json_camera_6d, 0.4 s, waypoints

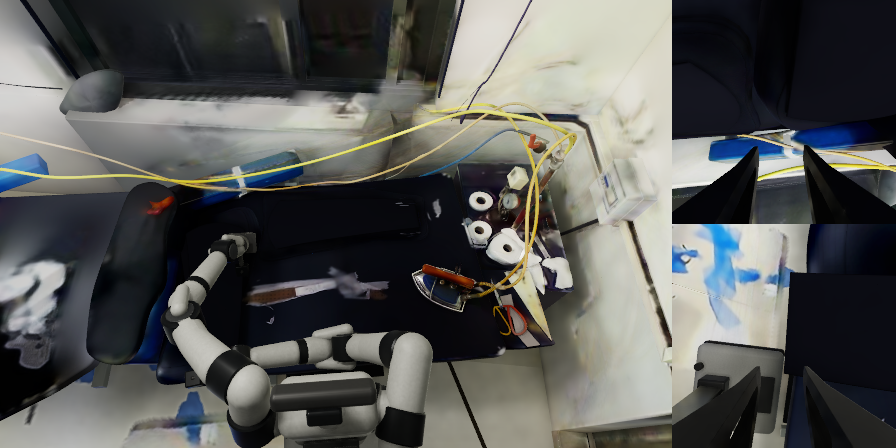R -335 458 1172, -40 49 77, -20 -87 45, 34. L -325 59 1413, -10 -8 99, -99 6 -10, 35. Camera 1386, -2 -51 -86
{"right": {"position": [-0.335, 0.458, 1.172], "rotation": [-0.895, -0.029, -0.446, -0.198, -0.868, 0.454], "gripper": 0.034}, "left": {"position": [-0.325, 0.059, 1.413], "rotation": [0.053, 0.995, 0.087, -0.993, 0.062, -0.097], "gripper": 0.035}}

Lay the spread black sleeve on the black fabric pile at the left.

{"right": {"position": [-0.264, 0.434, 1.176], "rotation": [-0.907, -0.032, -0.421, -0.181, -0.871, 0.457], "gripper": 0.035}, "left": {"position": [-0.297, 0.085, 1.359], "rotation": [0.060, 0.994, 0.089, -0.992, 0.069, -0.102], "gripper": 0.035}}
